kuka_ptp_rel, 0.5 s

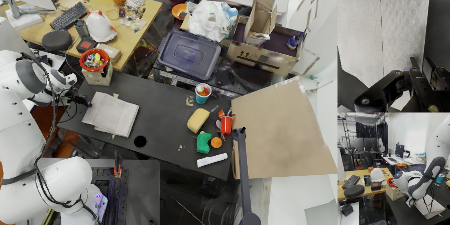R joints 28 56 -8 -99 -24 135 57, 544 117 89, -12 -47 -88, 25 84 -48, 13. Camera -101 -346 1213, 46 -1 -89, -2 -100 0

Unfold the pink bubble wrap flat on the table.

PTP_REL {A1 0.99, A2 0.47, A3 1.12, A4 2.98, A5 1.51, A6 -3.17, A7 0.91}
GRIP(0.0)
